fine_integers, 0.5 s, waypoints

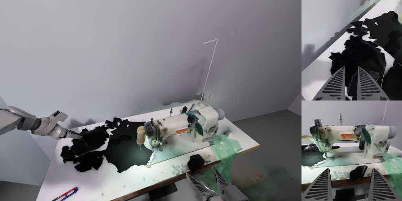R 328 -199 104, 92 17 -35, 19 -98 0, 118. L 573 488 61, 45 -31 -84, -57 -82 0, 34. Base. Camera 49 23 667, 84 1 -54, 1 -100 0
32821,-19949,10405,-24842,-2381,-17328,11787,57259,48820,6078,27307,-8461,8054,3446,0,0,0

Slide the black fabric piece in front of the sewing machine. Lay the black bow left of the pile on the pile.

32821,-19949,10406,-24850,-2367,-17302,11995,54901,50388,5163,26218,-10701,7581,3122,0,0,4
